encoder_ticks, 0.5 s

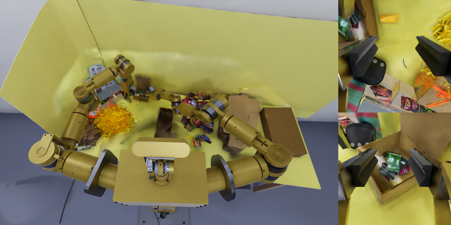R joints -17 114 74 23 113 10 -108, 635 173 71, 54 62 -57, 74 -67 -2, 47. L joints 0 79 -1 -41 -88 92 60, 564 257 77, 0 0 -100, -96 28 0, 57. Camera -174 -20 1198, 49 0 -87, 2 -100 1
1857,3348,2892,2314,3328,2160,817,47,2046,2951,2033,1577,1044,3092,2733,57

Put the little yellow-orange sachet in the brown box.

1964,3352,3102,2466,3849,2142,167,48,2046,2951,2033,1577,1044,3092,2733,56
